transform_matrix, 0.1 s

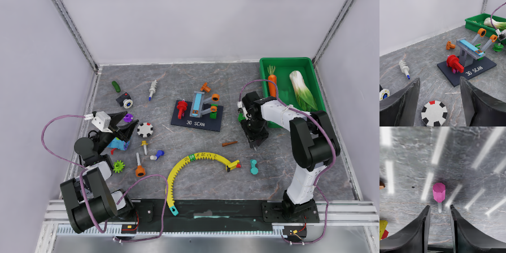R 275 -205 17, 1 1 -100, 32 -95 -1, 25. L 299 278 205, 77 -63 15, -63 -77 0, 55. Camera -149 24 948, 48 4 -88, 1 -100 -4
right matrix: 0.947 0.321 0.011 0.275 0.321 -0.947 0.010 -0.205 0.014 -0.006 -1.000 0.017; gripper: 0.025
left matrix: -0.116 -0.632 0.766 0.299 0.095 -0.775 -0.625 0.278 0.989 0.000 0.150 0.205; gripper: 0.055

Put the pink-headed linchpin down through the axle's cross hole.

right matrix: 0.947 0.321 0.001 0.273 0.321 -0.947 0.005 -0.206 0.002 -0.005 -1.000 0.018
left matrix: -0.116 -0.633 0.766 0.299 0.095 -0.774 -0.626 0.278 0.989 0.000 0.150 0.206
